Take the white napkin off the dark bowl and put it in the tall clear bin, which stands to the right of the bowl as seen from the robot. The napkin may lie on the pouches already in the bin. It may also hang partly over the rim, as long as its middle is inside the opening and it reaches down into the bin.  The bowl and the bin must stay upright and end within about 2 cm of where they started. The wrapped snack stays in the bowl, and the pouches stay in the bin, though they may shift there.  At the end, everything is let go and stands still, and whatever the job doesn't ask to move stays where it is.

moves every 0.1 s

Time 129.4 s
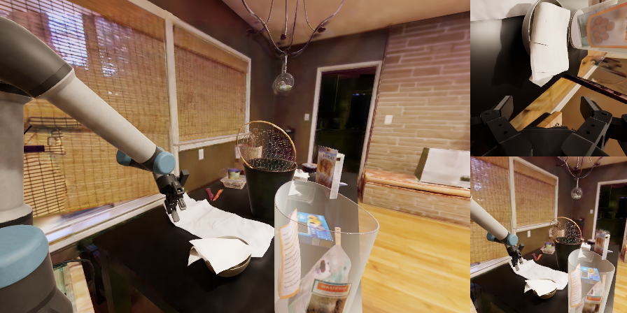C512 R455591400552560439543420458085

R506537502479486494500
R506532501482487494500
R504523500487491496500
R503518499490493497500
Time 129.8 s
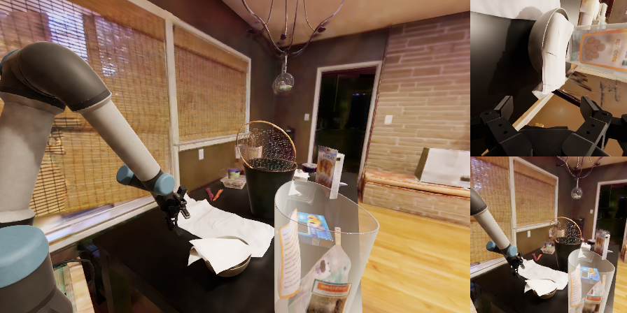C512 R457601401565543437541411481085

R501509499495497499500
R500505498497499500500
R498502498
R498502498
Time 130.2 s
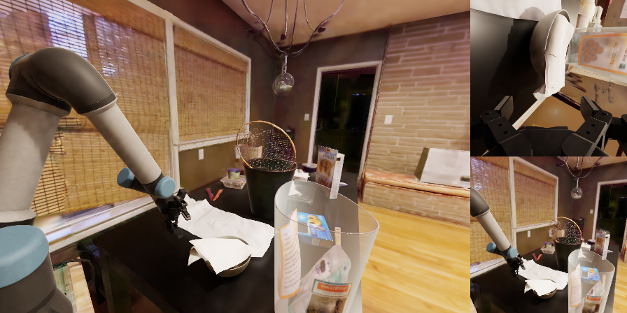C512 R458603401566541437541410485085

R499502498
R499501498
hold
hold
hold
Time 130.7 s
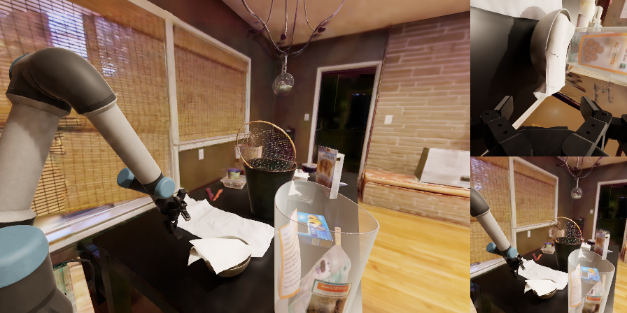C512 R457603401566541437541410485085

hold
R503504496
R507507493
R514511486
R518513481
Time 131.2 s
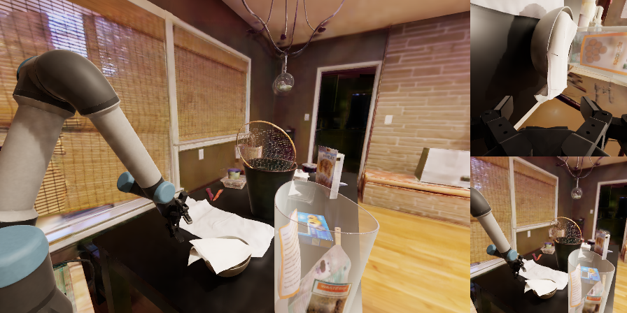C512 R460605398566541437541410485085

R522513477
R523511477
R521507481
R517504483
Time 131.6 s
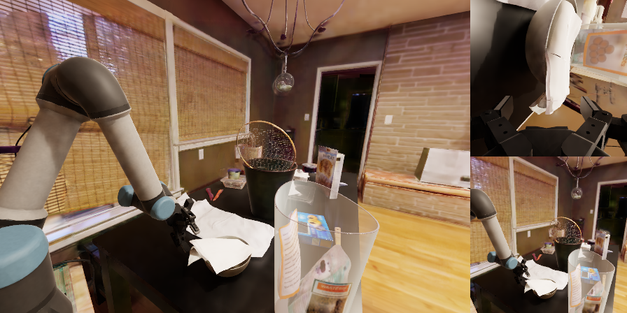C512 R467609391566541437541410485085

R512502489
R509501491
R504501496500499500460
R502500497500499500460
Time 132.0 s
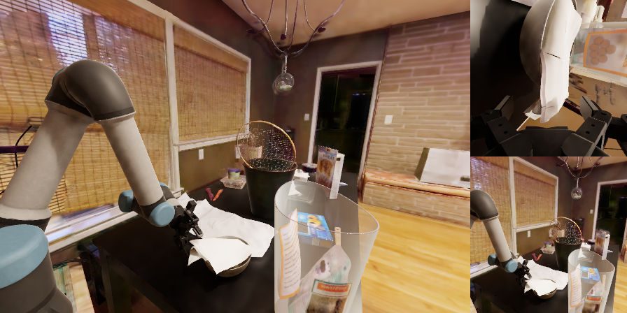C512 R470610388566541437541410485077

R500500499500499500460
R501499500500500499460
R501500500500500499460
R501500500500500500460
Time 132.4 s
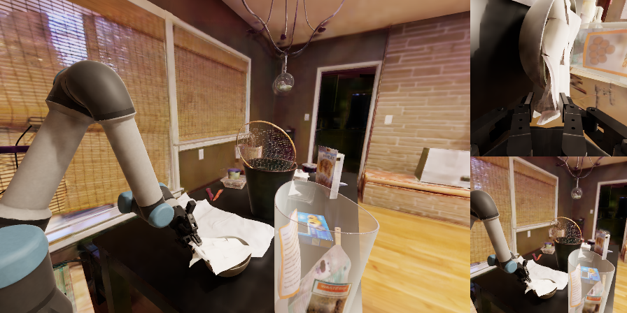C512 R471610388567541438541410485030

R500500500500500500469
R500499500500500500471
R500499500500500499472
R500500500500500500472
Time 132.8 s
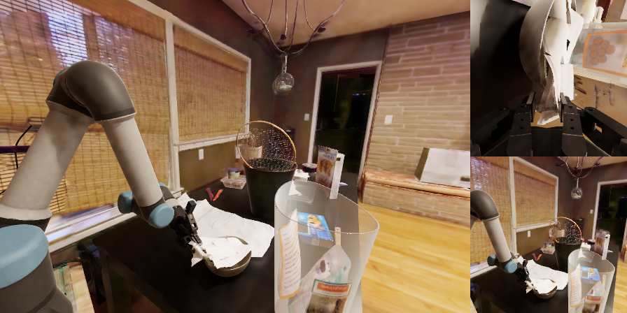C512 R471610388567541438541410485028

R500500500500500500472
hold
hold
hold
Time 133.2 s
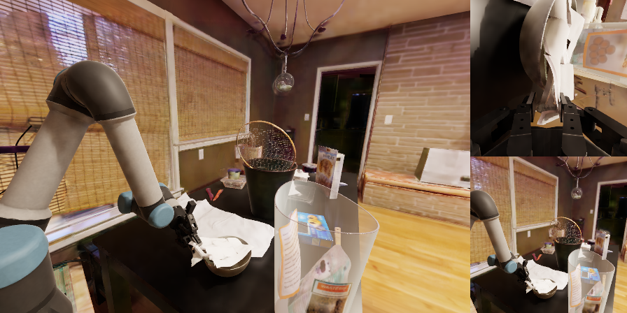C512 R471610388567541438541410486028

hold
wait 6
R499492501
R499484501
R498469502
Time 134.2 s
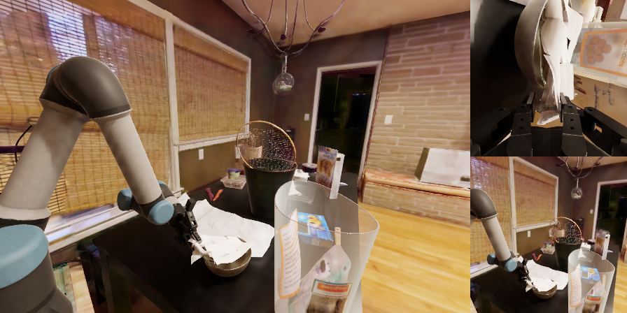C512 R470606388567540438541410486027

R497461502501500501490
R496448503503500503490
R496443503504499505490
R497434503507499508490
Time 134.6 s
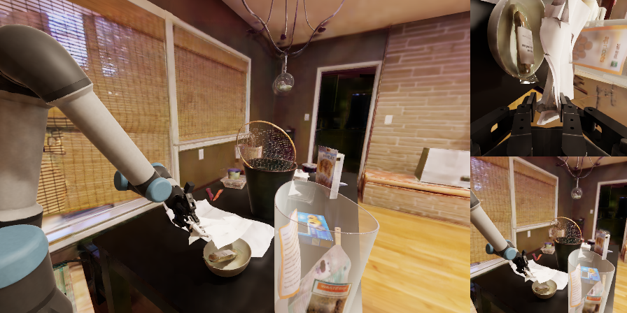C512 R469588388565545439545412483027

R498430503509498511490
R500426501512499514490
R501427500513498516490
R503427499515498517490
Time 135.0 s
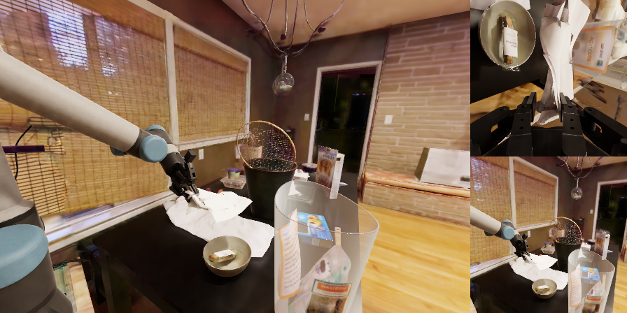C512 R469562389557564448560425472027

R504427498516497518490
R507427497517497520490
R509428495517497521490
R514429493517497521490
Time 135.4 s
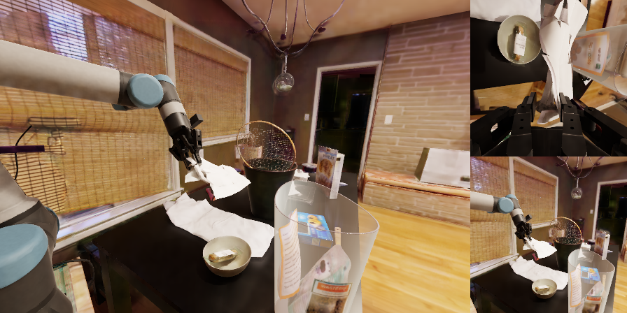C512 R471536388539585466577449462027

R517430490516497520490
R523433486516498519490
R528435483515498519490
R537443477514498517490
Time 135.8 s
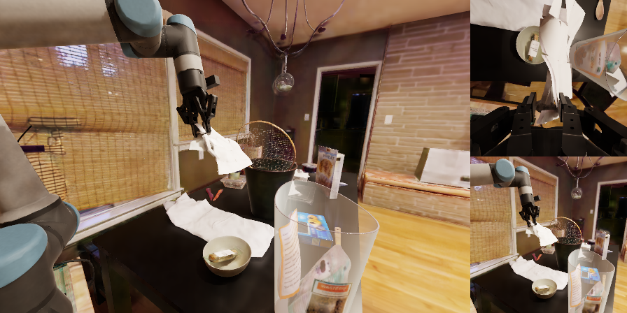C512 R479511382518597485587477457027

R544450473513498516490
R552463468511498513490
R557471466509499511490
R561483463506499507490
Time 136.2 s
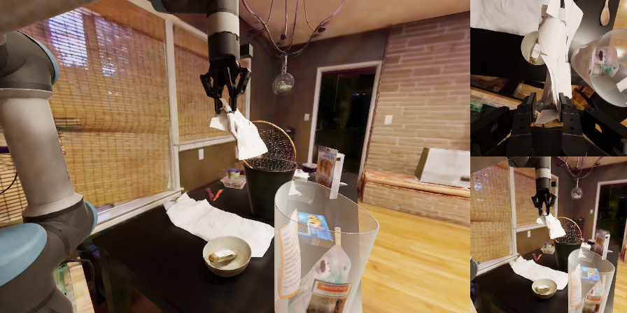C512 R498497371503600497590496457027

R563489461504500505490
R563498460
R563501460
R557504464
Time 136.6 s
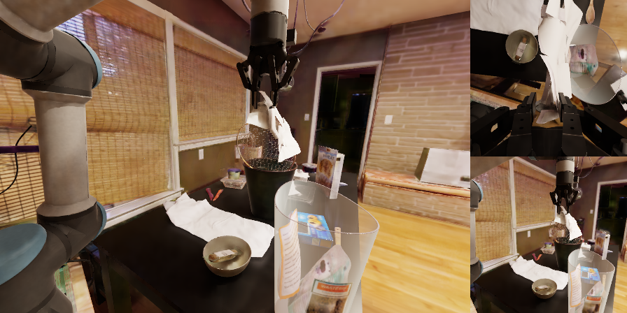C512 R520496357500600500590500457027

R551505469
R536505478
R527504483
R513503491
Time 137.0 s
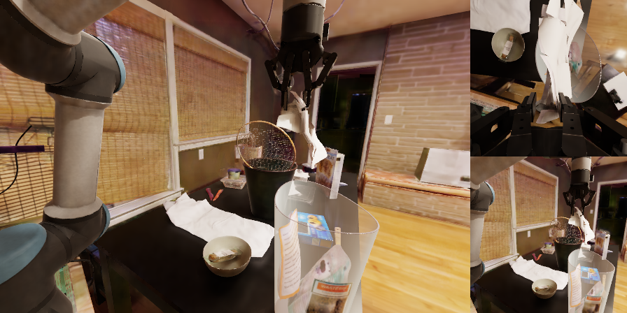C512 R532497350500600500590500457027

R507502496
R501502500
R501502500
R501502500
R501502500
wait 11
R503503494498499501490
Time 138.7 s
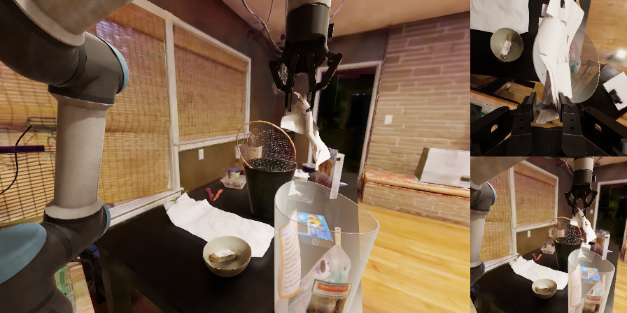C512 R533497349499600500590501457027

R506506488497499503490
R513514480494498509490
R518519477491499513490
R521527485490498514490
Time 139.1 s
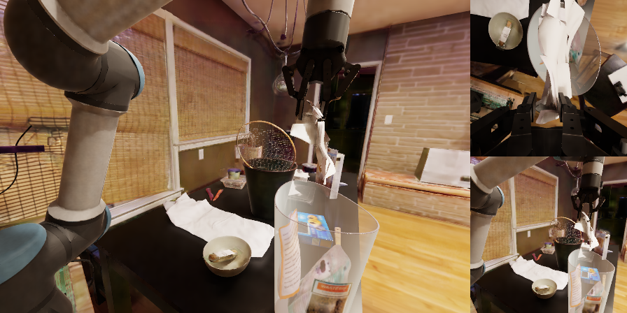C512 R537502343490599494591506459027

R519532494490498513490
R515537504492498511490
R513540505492498510490
R509547506494499507490
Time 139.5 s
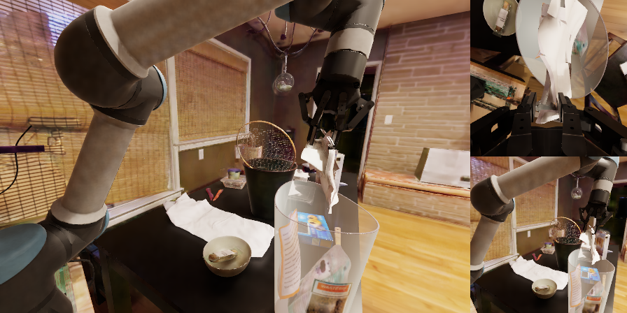C512 R544516342475595482590516459027

R508554505495499506490
R504560504498500503490
R502560503
R499561502
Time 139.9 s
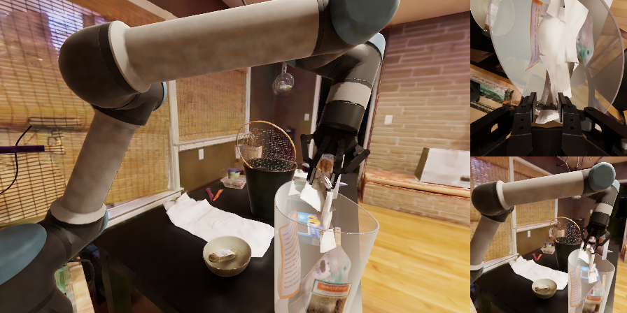C512 R545538343471593479589519459027

R499560501
R499556501
R499552501
R500539501
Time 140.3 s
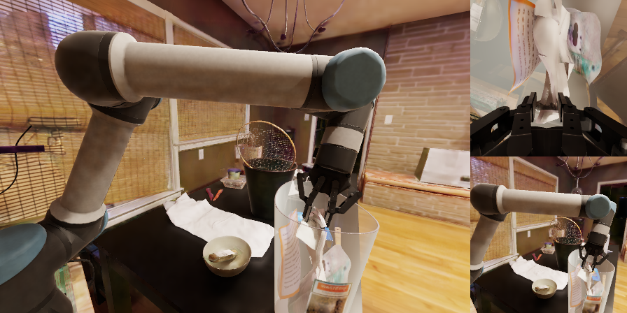C512 R545559343471593479589519459027

R500531501
R500519501
R499515501
R500507501
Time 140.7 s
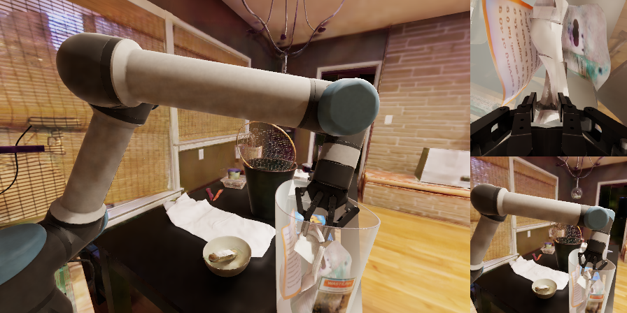C512 R545566343471593479589518459027

R500504501
hold
hold
hold
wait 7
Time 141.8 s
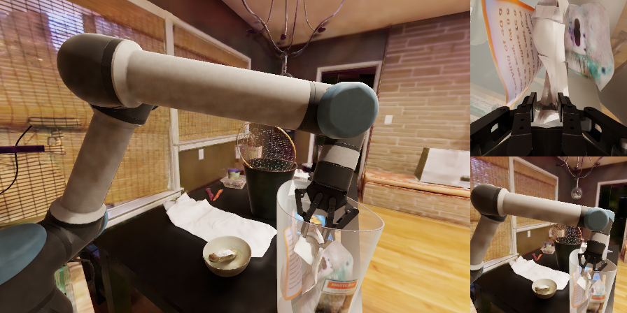C512 R545567343471593479589518459027

R500500501500500500530
R500499501500500500530
R500498500500500500530
R500498500500500500522
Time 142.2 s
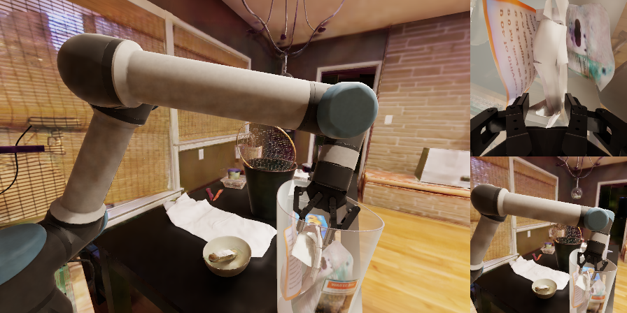C512 R545567344471593479589518459051

R500497500500500500511
R500496500
R501489499
R501483499
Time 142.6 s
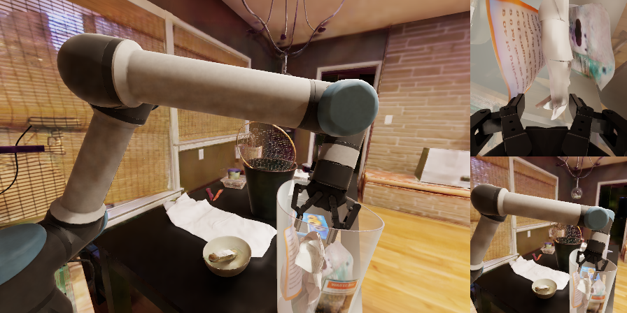C512 R545566344471593479589519459057

R501467499
R500457499
R500442499
R500436499
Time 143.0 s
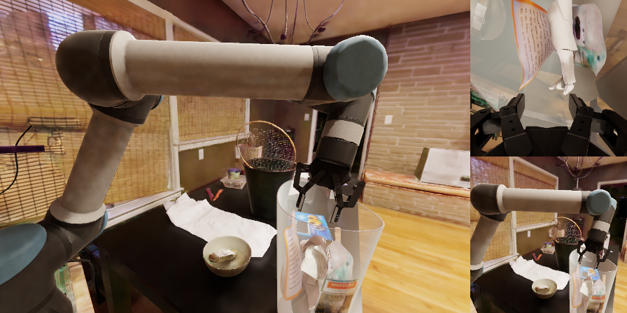C512 R545551344470593479589519459057

R500430499
R500431499
R500442499
R500452499
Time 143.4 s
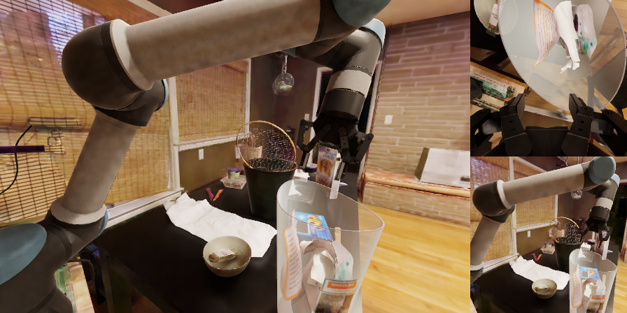C512 R545528344471593479589519459057

R500473499
R500488499
hold
hold
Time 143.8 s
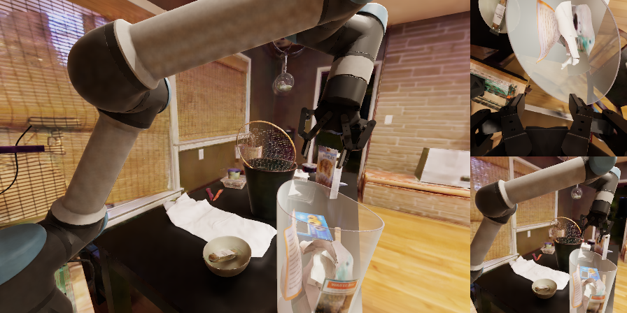C512 R545524344471593479589518459057

hold
hold
hold
hold
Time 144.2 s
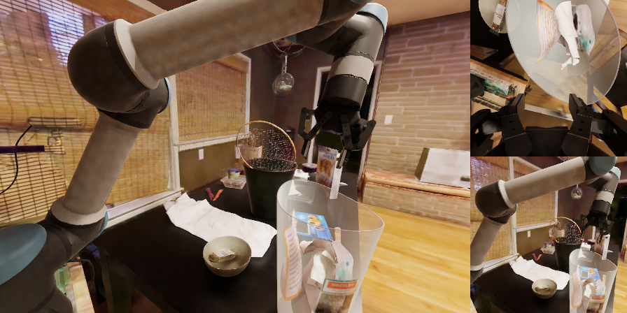C512 R545524344471593479589518459057

hold
hold
hold
hold
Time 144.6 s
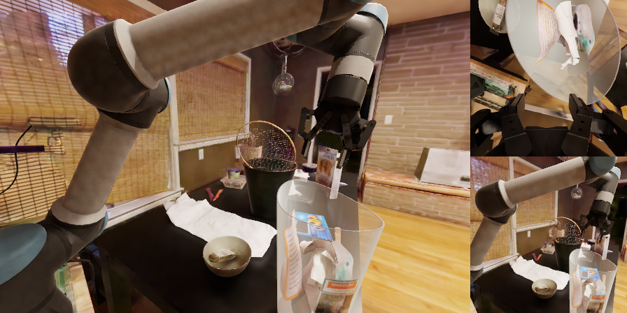C512 R545524344471593479589518459057

hold
hold
hold
hold
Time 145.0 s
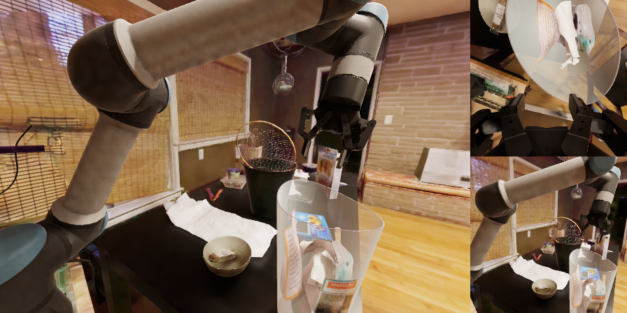C512 R545524344471593479589518459057

done
